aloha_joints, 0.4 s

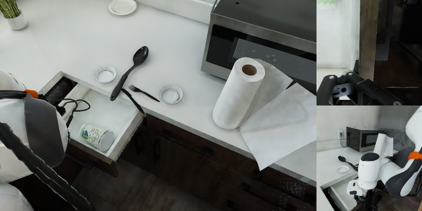R joints 32 26 23 -124 -19 147 -27, 314 464 -66, -1 -1 -100, -100 -10 1, 88. Camera 164 -146 794, 49 30 -82, 52 -85 0
[0.555, 0.455, 0.402, -2.159, -0.336, 2.557, -0.474, 1.00]

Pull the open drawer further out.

[0.570, 0.335, 0.444, -2.328, -0.306, 2.610, -0.388, 1.00]
